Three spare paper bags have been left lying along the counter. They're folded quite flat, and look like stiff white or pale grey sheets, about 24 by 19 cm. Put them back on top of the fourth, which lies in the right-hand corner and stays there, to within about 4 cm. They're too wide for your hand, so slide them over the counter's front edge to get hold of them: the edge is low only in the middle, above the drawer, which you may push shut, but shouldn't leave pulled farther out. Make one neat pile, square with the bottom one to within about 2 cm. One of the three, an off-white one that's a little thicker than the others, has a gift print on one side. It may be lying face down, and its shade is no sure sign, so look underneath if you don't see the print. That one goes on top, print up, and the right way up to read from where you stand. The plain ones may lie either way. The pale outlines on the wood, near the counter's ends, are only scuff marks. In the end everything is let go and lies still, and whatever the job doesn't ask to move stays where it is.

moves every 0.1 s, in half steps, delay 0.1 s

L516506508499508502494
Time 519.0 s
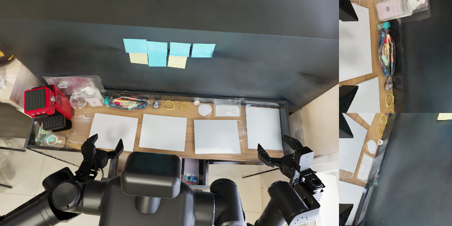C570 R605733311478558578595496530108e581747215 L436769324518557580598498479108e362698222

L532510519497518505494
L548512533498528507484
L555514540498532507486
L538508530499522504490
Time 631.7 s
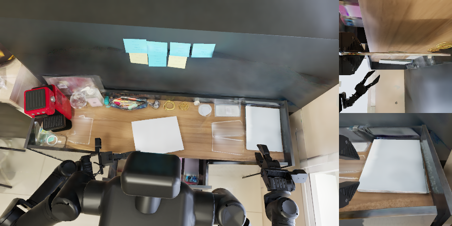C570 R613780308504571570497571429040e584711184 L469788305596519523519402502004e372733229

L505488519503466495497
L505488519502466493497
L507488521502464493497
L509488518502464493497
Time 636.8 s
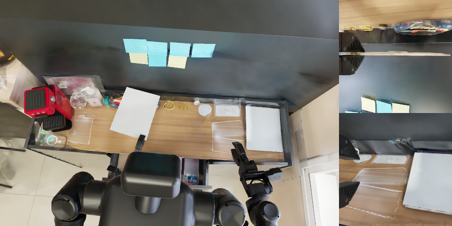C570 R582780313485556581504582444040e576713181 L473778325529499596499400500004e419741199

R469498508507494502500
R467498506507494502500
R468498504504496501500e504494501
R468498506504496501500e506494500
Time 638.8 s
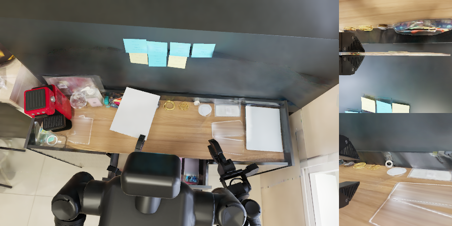C570 R554780317468541586507591459040e576717182 L473778325529499596499400500004e419741199

R474498504505494503500
R474498504505494503505
R472502505504494501505
R468500504506494500500
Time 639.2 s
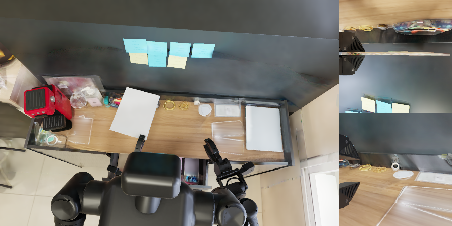C570 R549779317464538586507592462042e575719183 L473778325529499596499400500004e419741199

R468500504507494502500
R468500506505494503500
R470500505505496503500
R468498506505496503500
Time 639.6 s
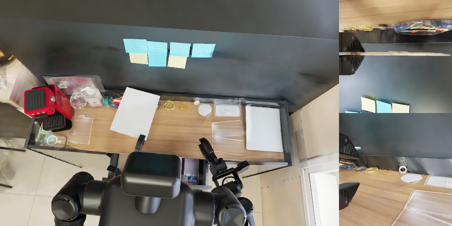C570 R542779318460533586507594467045e575722184 L473778325529499596499400500004e419741199

R474500502502496501500
R476500504504494501500
R472500505507494502500
R470500505505494503500
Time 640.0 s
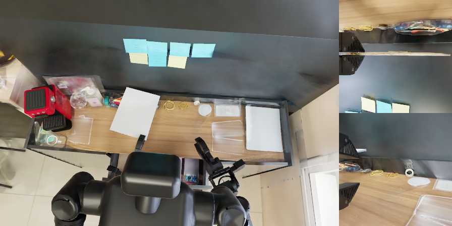C570 R537779319457530585507595470045e574724185 L473778325529499596499400500004e419741199

R468500504505494503500
R468500506504494501500
R468500504504496501500
R470500505505496503500
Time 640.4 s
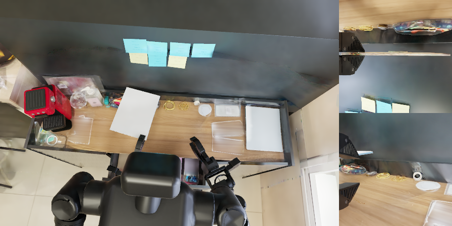C570 R531779320454527584507596473045e574726186 L473778325529499596499400500004e419741199

R476500504505496503500e504510509
R476500504504496501500
R472500503504494501500
R470500505505494503500
